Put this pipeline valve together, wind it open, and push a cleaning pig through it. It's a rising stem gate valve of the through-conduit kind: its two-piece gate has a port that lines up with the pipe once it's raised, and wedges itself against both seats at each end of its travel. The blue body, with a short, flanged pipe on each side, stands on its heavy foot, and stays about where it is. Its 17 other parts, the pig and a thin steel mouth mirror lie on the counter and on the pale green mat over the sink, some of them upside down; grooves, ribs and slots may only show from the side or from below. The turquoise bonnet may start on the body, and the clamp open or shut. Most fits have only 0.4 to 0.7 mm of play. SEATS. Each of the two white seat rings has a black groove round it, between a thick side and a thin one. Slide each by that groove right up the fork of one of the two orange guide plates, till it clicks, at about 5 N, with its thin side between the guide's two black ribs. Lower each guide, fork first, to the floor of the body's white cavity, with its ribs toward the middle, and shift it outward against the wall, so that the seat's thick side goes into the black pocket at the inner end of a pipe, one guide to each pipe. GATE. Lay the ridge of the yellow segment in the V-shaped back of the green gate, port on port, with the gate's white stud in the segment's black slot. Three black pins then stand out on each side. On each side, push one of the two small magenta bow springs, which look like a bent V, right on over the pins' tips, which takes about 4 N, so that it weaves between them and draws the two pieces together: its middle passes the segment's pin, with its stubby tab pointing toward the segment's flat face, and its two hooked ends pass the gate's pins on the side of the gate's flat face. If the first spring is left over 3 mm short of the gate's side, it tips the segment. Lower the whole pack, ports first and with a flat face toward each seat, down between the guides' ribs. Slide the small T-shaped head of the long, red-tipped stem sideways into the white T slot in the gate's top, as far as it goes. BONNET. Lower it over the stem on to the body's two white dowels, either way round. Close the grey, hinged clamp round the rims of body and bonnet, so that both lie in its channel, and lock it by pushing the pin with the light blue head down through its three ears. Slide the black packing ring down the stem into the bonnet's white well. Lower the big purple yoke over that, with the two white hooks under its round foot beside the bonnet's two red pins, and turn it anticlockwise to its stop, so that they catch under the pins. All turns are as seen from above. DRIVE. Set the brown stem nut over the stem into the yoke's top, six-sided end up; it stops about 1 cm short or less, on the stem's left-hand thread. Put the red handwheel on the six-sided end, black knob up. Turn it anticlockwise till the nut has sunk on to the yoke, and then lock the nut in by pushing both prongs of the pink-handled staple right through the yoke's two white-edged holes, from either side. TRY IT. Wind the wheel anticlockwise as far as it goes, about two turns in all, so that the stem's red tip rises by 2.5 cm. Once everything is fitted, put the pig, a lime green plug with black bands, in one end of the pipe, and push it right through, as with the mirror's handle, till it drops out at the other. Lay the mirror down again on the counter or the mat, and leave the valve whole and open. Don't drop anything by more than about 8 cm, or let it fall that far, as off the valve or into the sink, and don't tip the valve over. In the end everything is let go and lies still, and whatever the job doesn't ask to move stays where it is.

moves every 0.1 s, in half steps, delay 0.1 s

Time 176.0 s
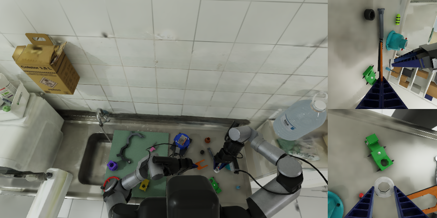C561 R573775299471580448406466501035e619688280 L545768303583555513552417521003e434758269

R494506522492516507490 L501504497
R494508526492518507490
R497506523491516505490
R492508518493514504490
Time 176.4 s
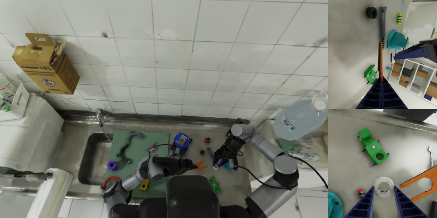C561 R572776304461575447408463514035e618691282 L544769302582555512552417521003e435759268

R488508516494512506490
R487508514494512506490
R489506513496510505490
R489504513496510505490
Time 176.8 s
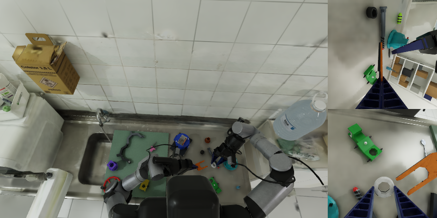C561 R569777307454572447411460523035e617694285 L545769302582555512552417522003e435759268

R489504513495510503490
R493504508498506501490
R491502505498504501490
R489502504498504504490
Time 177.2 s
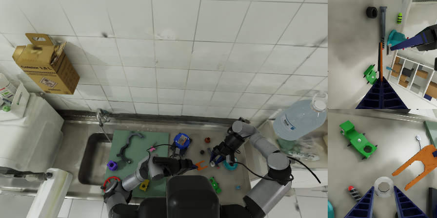C561 R568778308451570448413460528035e616696286 L545769302582555512552417522003e435759268

R489504504498506504490
R491504505498506501490
R491502505498504501490
R490502503499504503490
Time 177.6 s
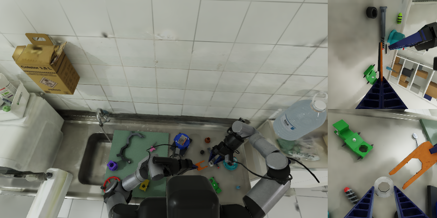C561 R566779309448569449414459532035e615697286 L545769302582555512552417522003e435759268

R492502502499504503490
R493502504497504502490
R491500505
R490502503498504501490
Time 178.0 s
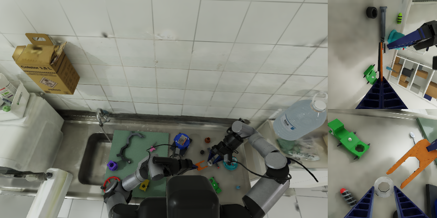C561 R565780310446567449416459534035e615698287 L545769302582555512552417522003e435759268

R493502504
R492502502499504503490
R490500503
R493502504498504504490
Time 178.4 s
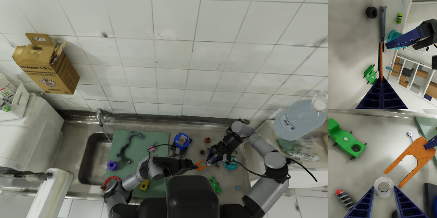C561 R564780310444566450417458537035e615699287 L545769302582555512552417522003e435759268

R491502505e500514500
R495502503
R497498502
hold
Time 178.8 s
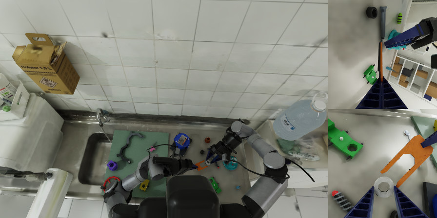C561 R562780311443565450418457538035e615700287 L545769302582555512552417522003e435759268

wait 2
R496496498
R493494495
R491492496
R492492498
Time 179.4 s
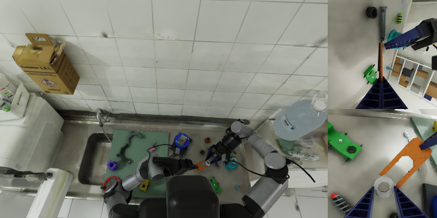C561 R561779310443565450418457538035e615700287 L545769302582555512552417522003e435759268

R492492498
R492492498
R490492499
R489492497
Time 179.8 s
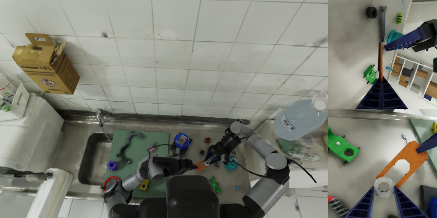C561 R560778309443565450418458538035e616699286 L545768302583555512552417522003e435759268

R493494500
hold
hold
hold
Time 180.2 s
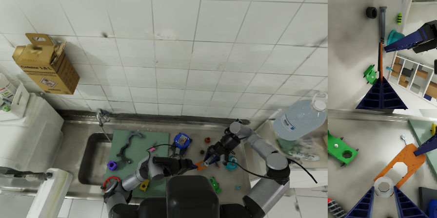C561 R559778309443565450418457538035e616698286 L545768302583555512552417522003e435759268

R488490495
R479482491498498501490
R474480487
R472480488
R475480489
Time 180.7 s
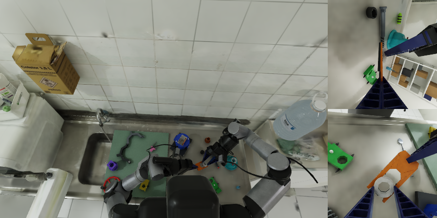C561 R554774307443565449418458538035e616696286 L545768302582555512552417522003e435759268

R478482490
R483486491
R484488493
R492494498
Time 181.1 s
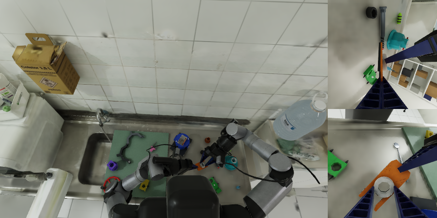C561 R551772305443565449418458538035e616694285 L545768302583555512552417522003e435759268

R495496499
R495496499
R495496499
R495496499
R495496499
R496496500
R496496500
R495496499
R496498498
R497498499
R497498499
R497498499
R497498499498500501514
R497498499498500501508
R497498499500500500505
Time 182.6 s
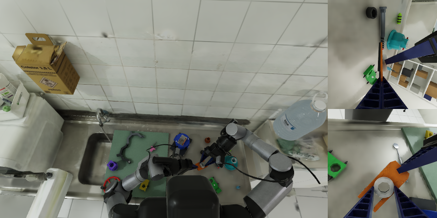C561 R550771305443564448418457538044e616694285 L545768302582555513552417522003e435759268

R505504501
R504502502
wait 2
R507496505
R513490511
